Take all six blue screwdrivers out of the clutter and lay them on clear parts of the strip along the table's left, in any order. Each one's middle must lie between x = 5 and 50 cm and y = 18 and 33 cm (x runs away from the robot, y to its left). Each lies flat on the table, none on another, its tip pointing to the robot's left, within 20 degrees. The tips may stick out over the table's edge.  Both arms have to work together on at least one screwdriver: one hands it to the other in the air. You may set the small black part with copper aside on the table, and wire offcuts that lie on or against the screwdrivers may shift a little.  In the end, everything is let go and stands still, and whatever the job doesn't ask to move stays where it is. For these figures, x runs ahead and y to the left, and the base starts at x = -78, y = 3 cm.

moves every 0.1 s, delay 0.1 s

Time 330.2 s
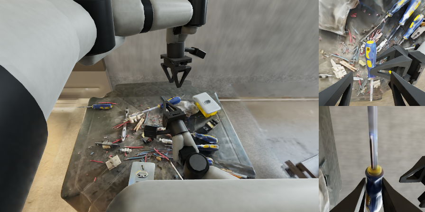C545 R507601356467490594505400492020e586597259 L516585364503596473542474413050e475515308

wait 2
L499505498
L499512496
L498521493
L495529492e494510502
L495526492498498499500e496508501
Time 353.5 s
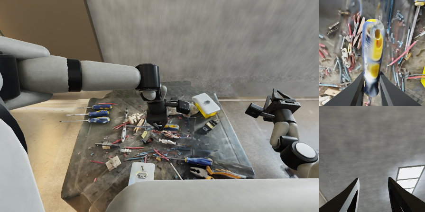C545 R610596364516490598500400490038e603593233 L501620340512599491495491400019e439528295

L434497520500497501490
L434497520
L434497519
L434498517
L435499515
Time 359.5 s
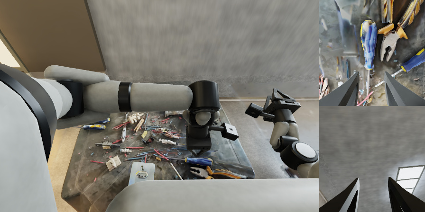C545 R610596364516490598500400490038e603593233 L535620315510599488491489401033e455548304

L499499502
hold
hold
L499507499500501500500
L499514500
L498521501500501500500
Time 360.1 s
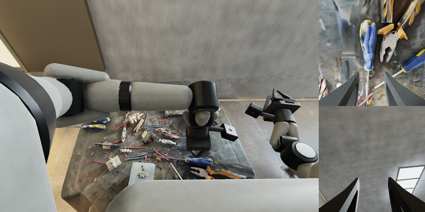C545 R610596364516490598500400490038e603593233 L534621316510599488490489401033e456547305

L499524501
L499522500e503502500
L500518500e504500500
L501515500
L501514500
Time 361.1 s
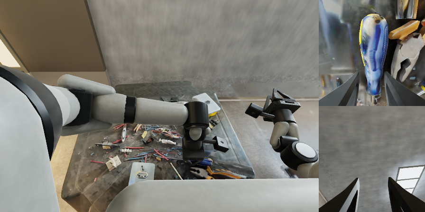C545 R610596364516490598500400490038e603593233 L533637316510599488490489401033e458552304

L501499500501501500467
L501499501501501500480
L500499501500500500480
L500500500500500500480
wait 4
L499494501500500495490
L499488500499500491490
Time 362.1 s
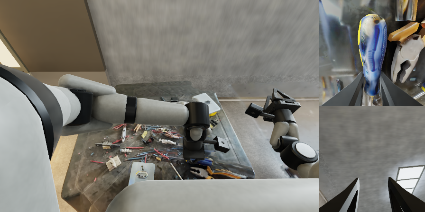C545 R610596364516490598500400490038e603593233 L534637316511599488489489401021e457552304

L504485500498499490490
L515484500498499489490
L524485496498500490490
L527487492498500493490
L518471495499500496490
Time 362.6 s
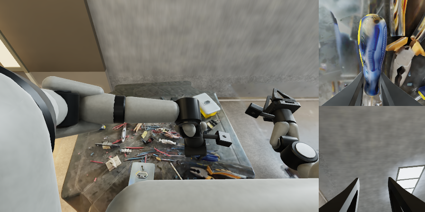C545 R610596364516490598500400490038e603593233 L539632316527596487487491401021e452551302

L510454497
L481456508500500501490
L454469517500498504490
L435486522499496505490
L433493522500497505490
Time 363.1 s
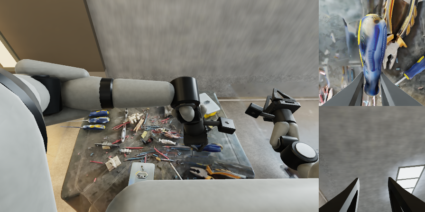C545 R610596364516490598500400490038e603593233 L537617317528595487487490401021e448543301

L433497521500497505490
L434496521500497505490
L434496523501497505490
L433497524501497505490
L433497523500497505490e479484473
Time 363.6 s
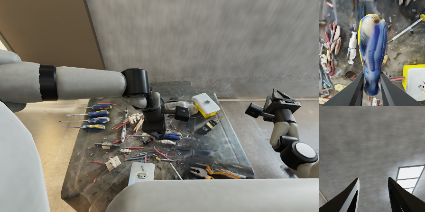C545 R610596364516490598500400490038e603593233 L501616329521597488492490401021e431527288

L433496521500497505490e482488476
L434496522500497504490
L434498520499497504490
L435499519500497504490
L435501515500498503490
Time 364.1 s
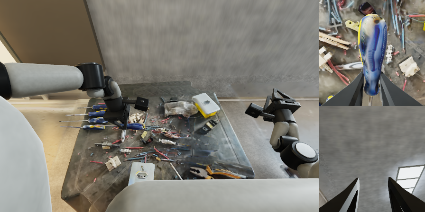C545 R610596364516490598500400490038e603593233 L468616340514598489496490401021e424521277

L435507509
L433511506500498502490
L435515501
L437517498
L457525497
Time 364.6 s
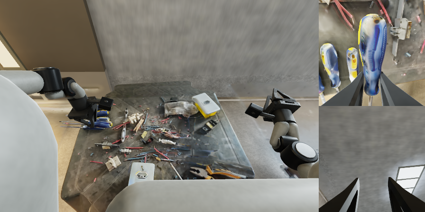C545 R610596364516490598500400490038e603593233 L436622345512599491497491400021e421523273

L476533497
L497530498
L506521501e499517505
L505512503e499512502
L503508502
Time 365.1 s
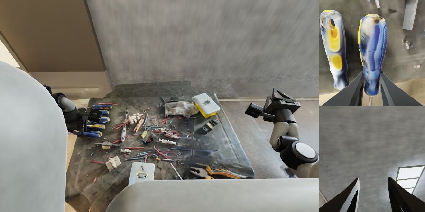C545 R610596364516490598500400490038e603593233 L425636343511599489499489401021e420531275

L502504500
L502501501
L500498502
L501497502
L501497503
L501497502
L501497502
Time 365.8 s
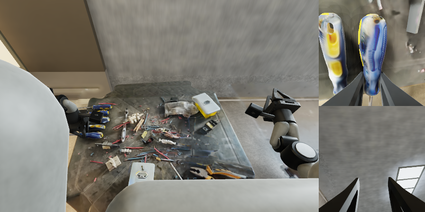C545 R610596364516490598500400490038e603593233 L426637343511599489498489401021e420533276

L501498501
L500498501
L500498500
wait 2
L500499500500500500514
L500499500500500500510
L500498500500500500509
hold
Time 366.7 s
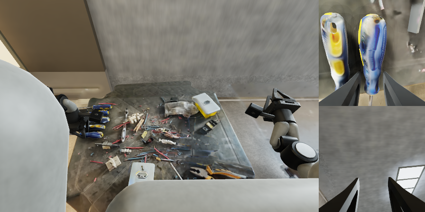C545 R610596364516490598500400490038e603593233 L426637343511599490498490401030e420533275

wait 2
L501490500
L500481500
L498466500
L496456499
L513457494499499500508
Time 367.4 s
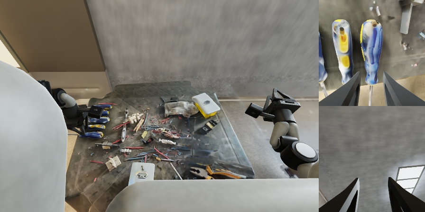C545 R610596364516490598500400490038e603593233 L427629344511599490497490401030e420528273

L531461489499499500508
L551478482499500499505
L559490481
L562497478500503499500
L561499476500506499500
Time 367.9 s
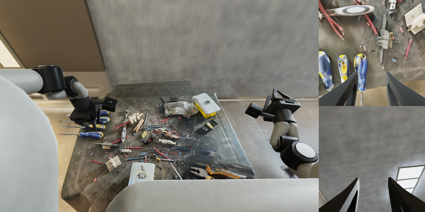C545 R610596364516490598500400490038e603593233 L447617337511599490497490401037e420519269

L562498473501511499500
L560498472502515499500
L557500468502520499500e502506507
L555501466502523499500e504508510
L555503462500524499500
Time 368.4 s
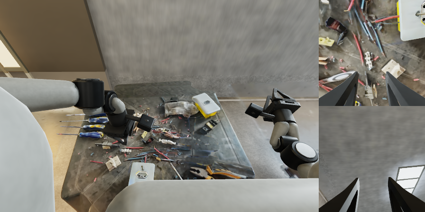C545 R610596364516490598500400490038e603593233 L478617323510599490471494404037e422520272

L554504460500525499500
L556501464502525499500
L556500464502525499500
L556500463501525499500
L555500463501525499500
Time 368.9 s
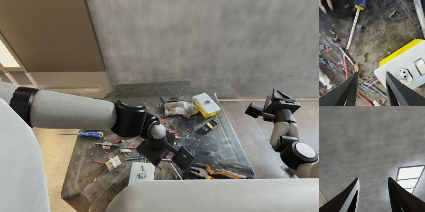C545 R610596364516490598500400490038e603593233 L506619304507599489434496425037e429526283

L547500469502522499500
L540500472501518499500e535505528
L525500482501512500500e527499519
L516500490501507500500
L504501497
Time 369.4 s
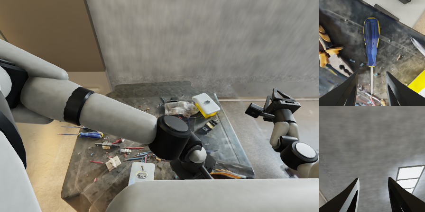C545 R610596364516490598500400490038e603593233 L526619291507599489414500450037e442531296

hold
L498500500
L498500500
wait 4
L499506499
L499514499
L500521499
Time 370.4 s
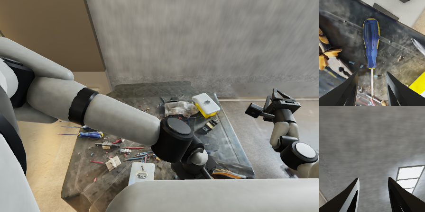C545 R610596364516490598500400490038e603593233 L526622291505599489413499450037e444532297

L502524498
L502521497
L502517498500499499500
L503515500
L502516499
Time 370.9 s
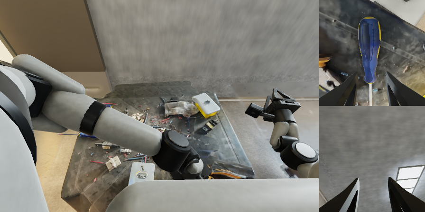C545 R610596364516490598500400490038e603593233 L526631290505599489414499450037e446538299

L502513499
L503510498
L503504499
L502500498
L502499499500501499464
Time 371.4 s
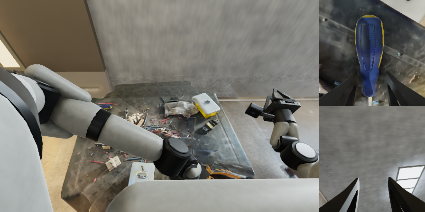C545 R610596364516490598500400490038e603593233 L526638290505599489414498449037e447542299

L502499499500501499464
L502498499500501500478
L502499499500501500481
L501499499500500499481
L500499500500500500481
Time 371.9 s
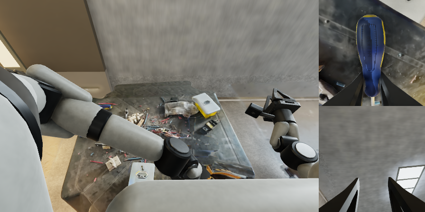C545 R610596364516490598500400490038e603593233 L526638290505599490414499449021e447542299

hold
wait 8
L500489500
L500480500
L500461500
L499448502
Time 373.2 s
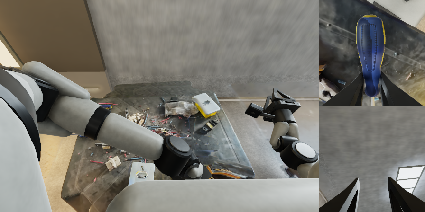C545 R610596364516490598500400490038e603593233 L526635289504599489413498451021e447541299

L477452510501488500490
L454464514500479500490
L435483517500471501490
L432494521501469500490e459465443
L432498517500469500490e469467442
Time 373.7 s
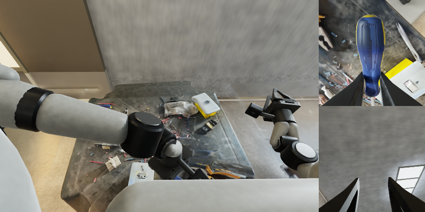C545 R610596364516490598500400490038e603593233 L509616294508599491431499428021e430523283

L432497518500469500490
L431498519501469500490
L431498519501469500490
L431500517501472500490
L432502514500475500490
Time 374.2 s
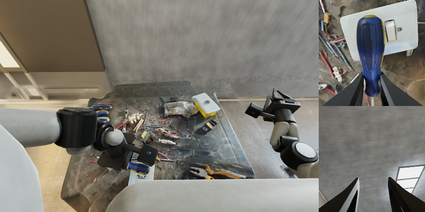C545 R610596364516490598500400490038e603593233 L475616303511599496475499403021e420512256

L432508509500481500490
L434511507501487500490
L433515503500493500490
L435517502500497500490
L454526501
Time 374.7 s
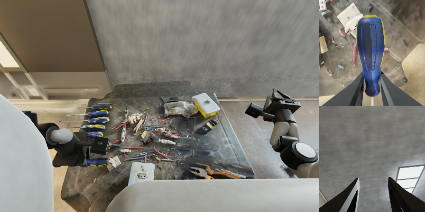C545 R610596364516490598500400490038e603593233 L441622306512599498498498400021e419509246

L473534499
L495530499
L504521502
L503513504
L501510505
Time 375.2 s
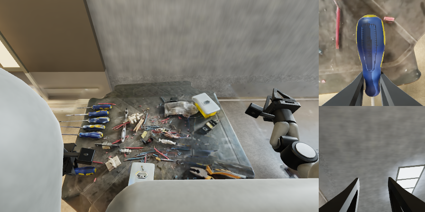C545 R610596364516490598500400490038e603593233 L431635305511599497500497400021e417515252

L500505503
L502502502
L501499504
L500498504
L500498503
L500498503
L500498503
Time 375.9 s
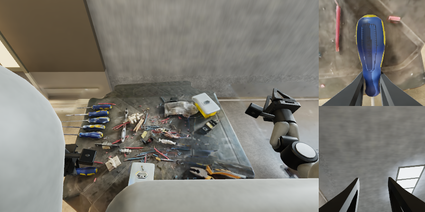C545 R610596364516490598500400490038e603593233 L430637306511599498500498400021e417516254

L500499502
hold
hold
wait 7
L501498500500500500514
L500498500500500500510
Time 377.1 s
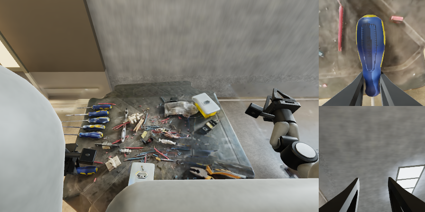C545 R610596364516490598500400490038e603593233 L430637306511599499499499400021e417516254

L500498500500500500509
hold
hold
hold
L500490499
L500480499
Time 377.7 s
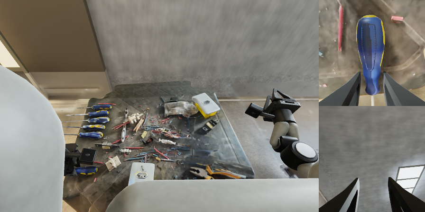C545 R610596364516490598500400490038e603593233 L430637306511599499499499400029e417516253

L499466500
L498457500
L494445498
L491437498
L468452494501498500531
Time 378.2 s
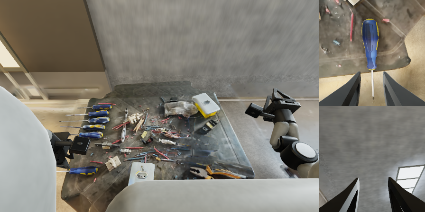C545 R610596364516490598500400490038e603593233 L430618306511599498498498400029e419507243

L448471491501498500531
L442490484499497501519
L452497484
L471500491
L483500495
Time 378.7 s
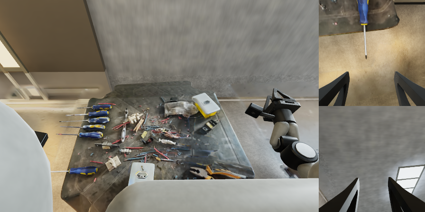C545 R610596364516490598500400490038e603593233 L409607301511599500500500400059e422503233

L493499498
L498499500
hold
hold
hold
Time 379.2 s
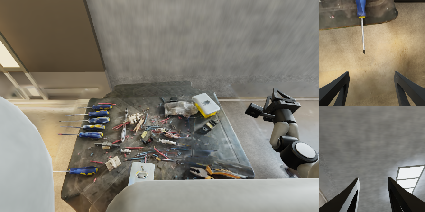C545 R610596364516490598500400490038e603593233 L406607300511599499500499400059e422503234

hold
hold
hold
hold
hold
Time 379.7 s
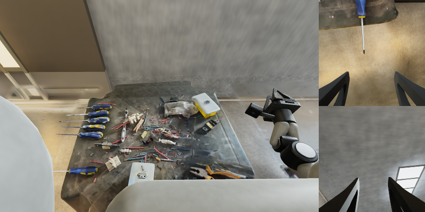C545 R610596364516490598500400490038e603593233 L406608300511599499500499400059e422503234

hold
hold
hold
hold
hold
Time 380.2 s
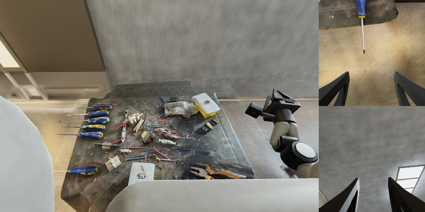C545 R610596364516490598500400490038e603593233 L406608300511599499500499400059e422503234

done
